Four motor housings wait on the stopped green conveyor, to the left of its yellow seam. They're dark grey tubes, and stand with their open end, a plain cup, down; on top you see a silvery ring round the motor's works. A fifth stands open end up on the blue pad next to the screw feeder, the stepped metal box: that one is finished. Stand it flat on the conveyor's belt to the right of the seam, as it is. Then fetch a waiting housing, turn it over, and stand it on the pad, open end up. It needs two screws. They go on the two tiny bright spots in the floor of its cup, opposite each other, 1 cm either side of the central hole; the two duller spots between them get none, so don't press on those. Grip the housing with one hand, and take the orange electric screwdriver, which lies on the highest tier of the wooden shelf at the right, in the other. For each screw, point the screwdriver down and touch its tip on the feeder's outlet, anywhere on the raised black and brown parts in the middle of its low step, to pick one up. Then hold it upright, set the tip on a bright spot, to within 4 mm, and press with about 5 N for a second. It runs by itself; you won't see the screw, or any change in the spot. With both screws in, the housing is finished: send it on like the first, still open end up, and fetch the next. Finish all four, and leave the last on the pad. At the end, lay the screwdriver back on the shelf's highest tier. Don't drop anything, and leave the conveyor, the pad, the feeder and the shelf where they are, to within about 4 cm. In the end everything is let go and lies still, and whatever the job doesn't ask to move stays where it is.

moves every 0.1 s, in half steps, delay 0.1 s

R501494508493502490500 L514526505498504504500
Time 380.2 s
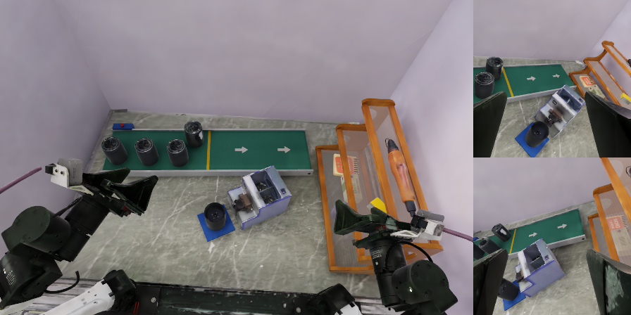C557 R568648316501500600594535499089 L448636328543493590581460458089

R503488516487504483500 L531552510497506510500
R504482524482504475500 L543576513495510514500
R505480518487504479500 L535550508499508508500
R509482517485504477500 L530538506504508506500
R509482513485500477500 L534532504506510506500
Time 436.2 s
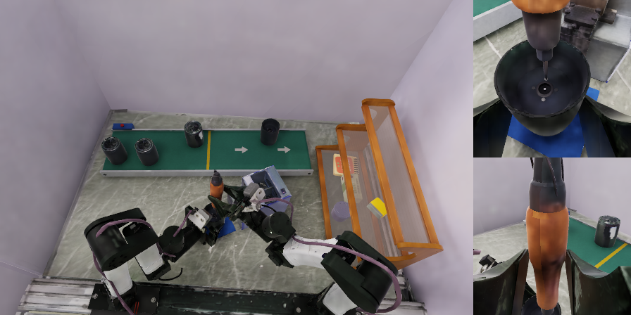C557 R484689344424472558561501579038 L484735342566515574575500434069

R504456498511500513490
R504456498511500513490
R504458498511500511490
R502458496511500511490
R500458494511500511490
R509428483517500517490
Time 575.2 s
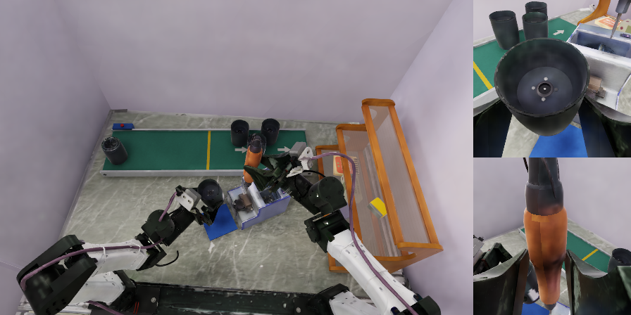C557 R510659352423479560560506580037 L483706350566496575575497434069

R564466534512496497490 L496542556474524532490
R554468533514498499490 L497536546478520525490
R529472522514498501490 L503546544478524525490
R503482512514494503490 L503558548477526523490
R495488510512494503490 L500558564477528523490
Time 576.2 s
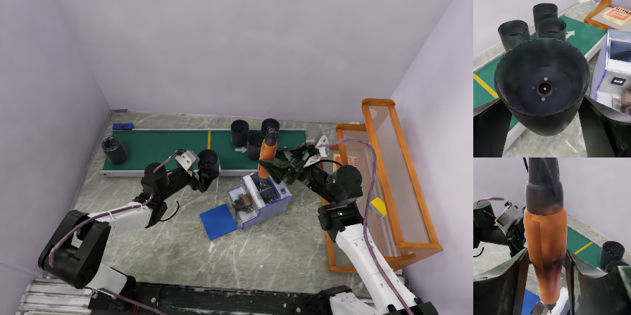C557 R518658356420484558558508581037 L481704376576504564564502423069

R504464502522502505490 L499552554479520515490
R506460500522502505490 L509550552479522513490
R506468500518502503490 L516550567479524513490
R504478498512502503490 L511554551477520512490
R502488500508502501490 L517558549475516514490
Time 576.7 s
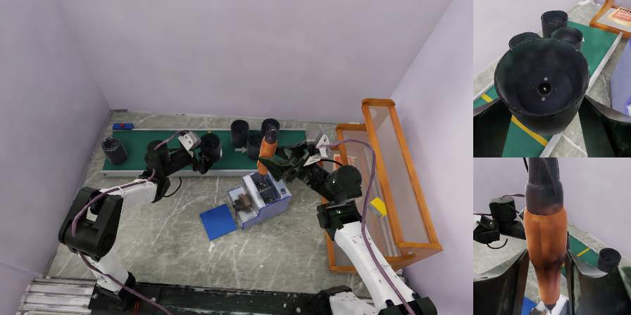C557 R518656356421479557558504582037 L482703392581504558558504419069

R502494500 L531558544475514512490
L548556555475514512490
R502506502 L551582543475512512490
R502506502 L554610525473512512490
R502506502 L540614501473510512490
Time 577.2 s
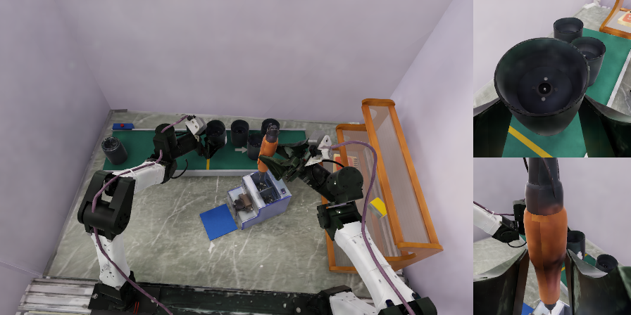C557 R518654356421476556558501582037 L486705405583504555555505417069

R502506502 L526614492475506512490
R502506502 L513602489481504509490
R502506502 L505586490487504509490
R502506502 L503590484485502509490
R500506502 L501586480481502509490
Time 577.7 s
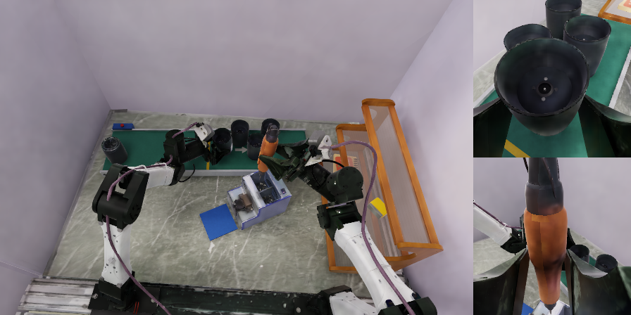C557 R518654356421476556558501582037 L491717406585506553553503415069

R500506502 L501576478479502511490
R500506500 L501564482479504511490
R500506500 L501558484479504511490
R500504500 L501560484479504511521
L501560484479504511521
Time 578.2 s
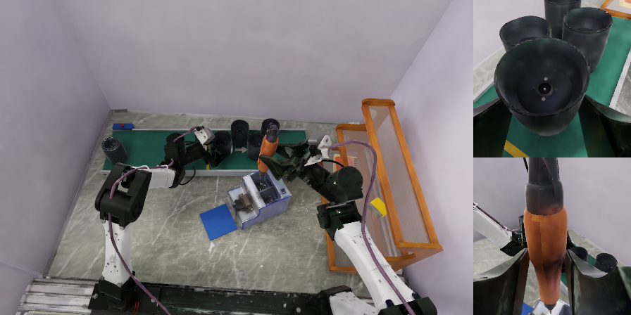C557 R519654356421477557558502581037 L491720406585505553553504415069

L501560484479502511519
L501560482477502510500
L499556484477502510500
L497550484476502508500
L495542486480502507500
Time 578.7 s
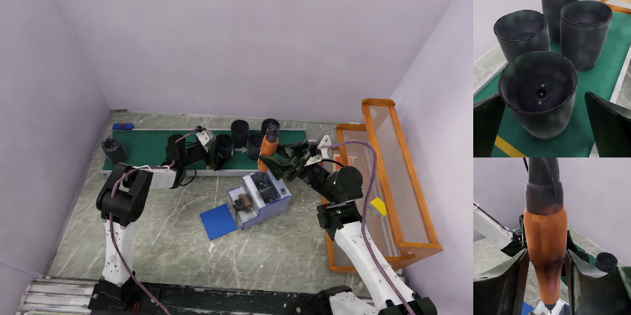C557 R519654356421477557558502581037 L491723405585508552552503415089

L487530483482500505500
L479520479486498505500
L460508468488494503500
L444492464490492503500
L423472459492488501500
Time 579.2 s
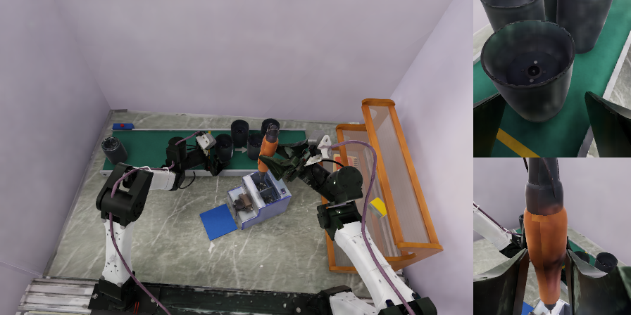C557 R519654356421477557558502581037 L489730401584516552553498415089

L416450465498484498500
L414440477504484496500
L411448484504474498500
L411458486504468498500
L417466487502466498500
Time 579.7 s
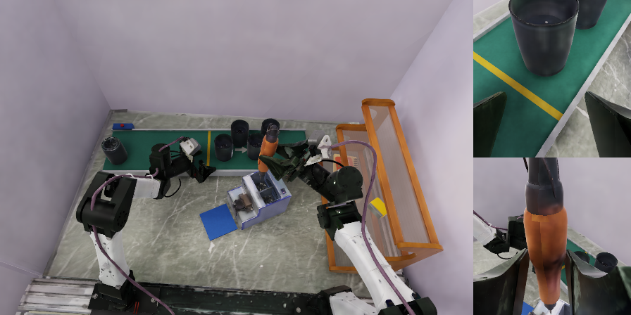C557 R519654356421477557558502581037 L475728394579520559560495420089

L410462496504460498500
L402458504506454498500
L408460504506456498500
L404460504506454498500
L400460504506452498500
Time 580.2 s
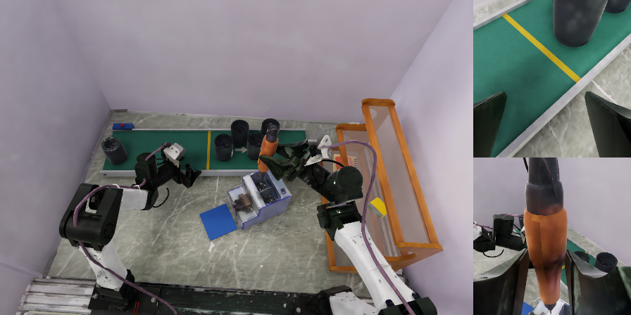C557 R519654356421477557558502581037 L460728391565523573575496434089

L406464502504454498500
L400466502504452496500
L396468503504450496500
L404474500502454496500
L398474499504452498500
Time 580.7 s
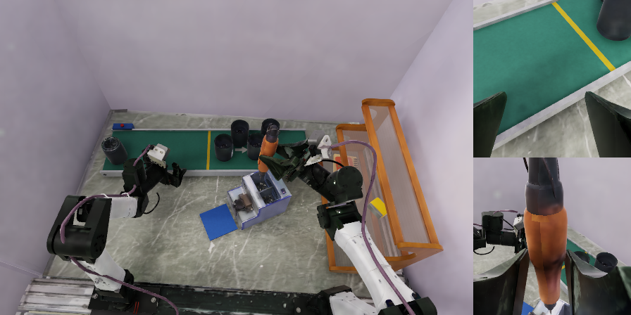C557 R519654356421477557558502581037 L444726390545525586589497454089

L398474499504452498500
L403478494502456498500
L397480495502454498500
L395480493500452496500
L403484492500454496500
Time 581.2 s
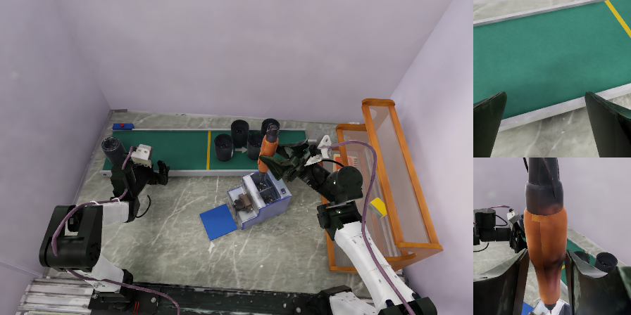C557 R519654356421477557558502581037 L428725389523525594597499477089

L399486490500452496500
L397488491500452498500
L403490488500454498500
L401490490500454498500
L407488490502456496500
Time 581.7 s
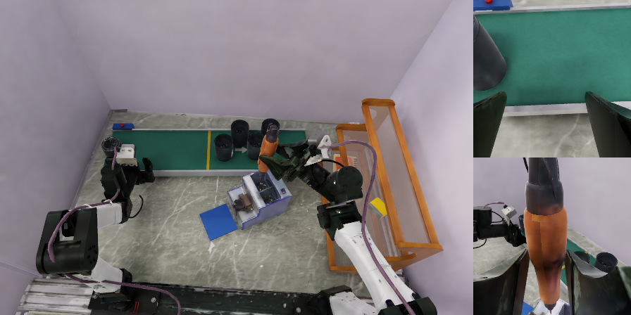C557 R519654356421477557558502581037 L412725389499528596600501500089

L413486491502460496500
L426484495504464496500
L438486500504474498500
L448484505506482498500
L452486509506486498500
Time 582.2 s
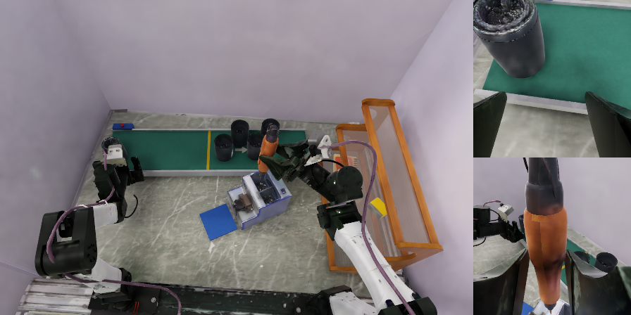C557 R519654356421477557558502581037 L401726387483530594599501517089

L459484513506488498500
L465480516508492497500
L467476518510494497500
L467476518510494497500
L471476518510496497500
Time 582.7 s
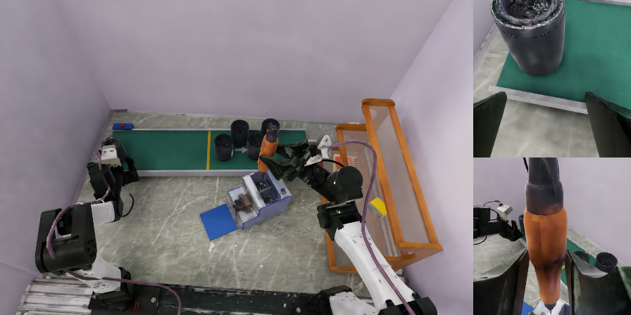C557 R519654356421477557558502581037 L395728387479531593598501522089

L479472519510496499500
L483468519512496499500
L487468517512496499500
L487470515510496499500
L487470515510498499500
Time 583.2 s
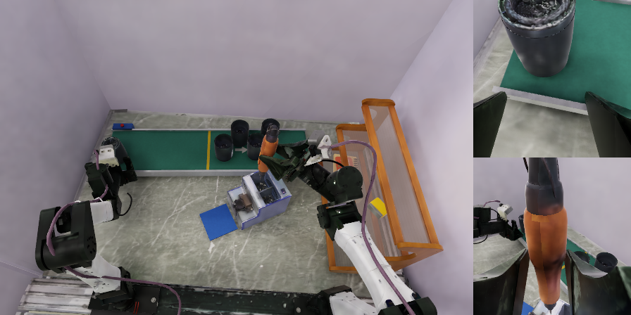C557 R519654356421477557558502581037 L394729387479532592597501522089

L487468515512498499500
L489472513510498499500
L493480508508498499500
L498486504
L500490504
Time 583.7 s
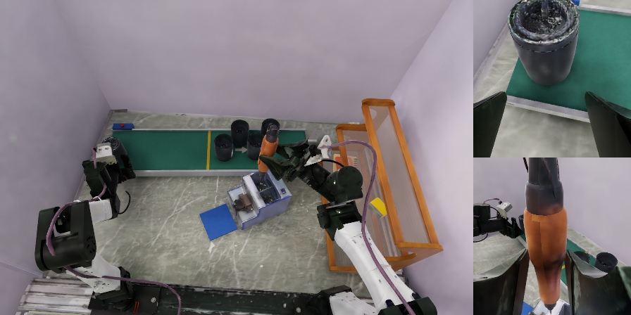C557 R519654356421477557558502581037 L392726389478529593597501523089

L500494502
L500496500
hold
hold
hold
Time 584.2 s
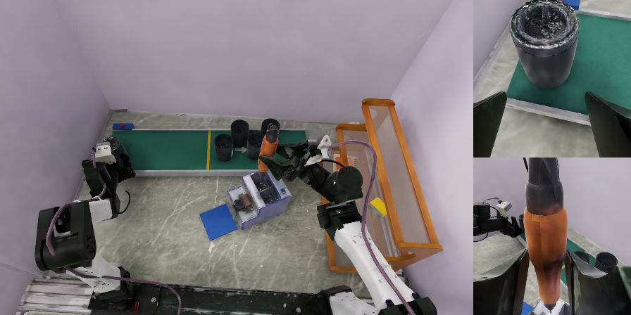C557 R519654356421477557558502581037 L392725389478527594597500523089

hold
L495504522
L491508543
L489512553
L489522551
L494524536
L494518532
L496516526
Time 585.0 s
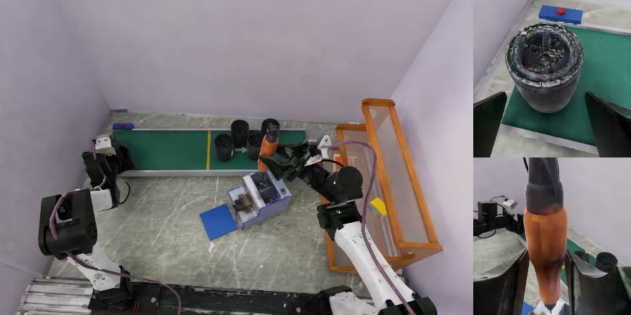C557 R519654356421477557558502581037 L390725398477526594597500523089

L499516518
L499520514
L501522514
L499524516494500500500
L499526516494500500500
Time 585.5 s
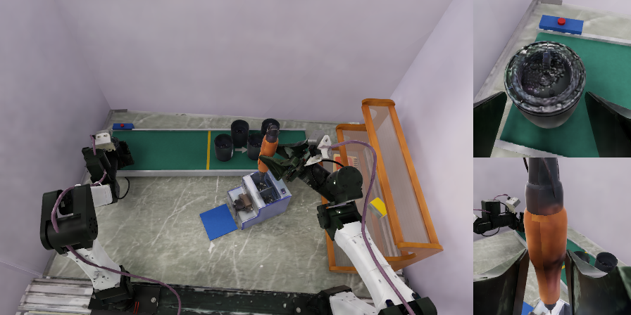C557 R519654356421477557558502581037 L388724402477524594597500524089

L499526510492500501500
L498522506494500500500
L500518502494500500500
L502522500494500500500
L504522498492500501500
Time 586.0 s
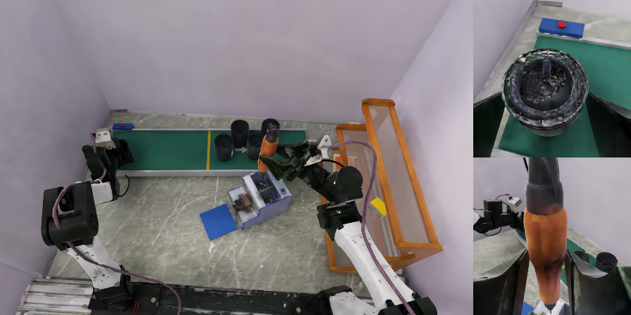C557 R519654356421477557558502581037 L388725404477524594597500524089

L502522498492500501500
L502520498494500500500
L498516498494498500466
L500512498496498500466
L498506498496498500474
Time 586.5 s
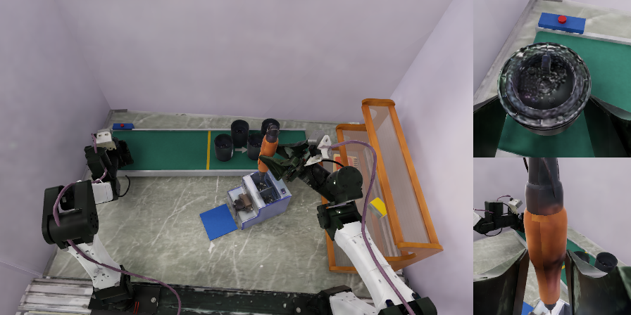C557 R519654356421477557558502581037 L388727404478526594597499523075

L498504498498498500487
L498504498498498500487
L498504498498498500487
L498504498
L498504498
L498504498
L498504498
L498504498
L498504498
L498504498
L498504498
L498504498
L498504498
L498502498
L500504498
L500504498
L500474496
L500446494
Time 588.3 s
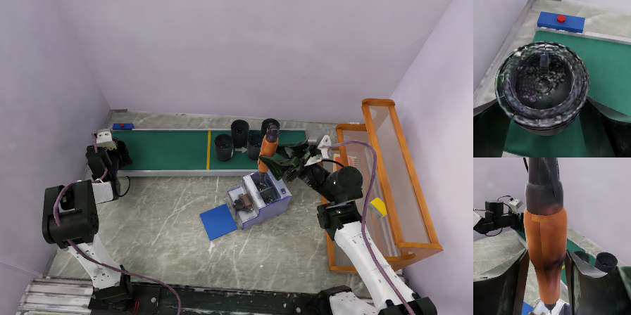C557 R519654356421477557558502581037 L388727404477526594597499524069

L504412476492500499490
L509378459490500497490
L526378442486500493490
L540392435483500491490
L542432441481500489490
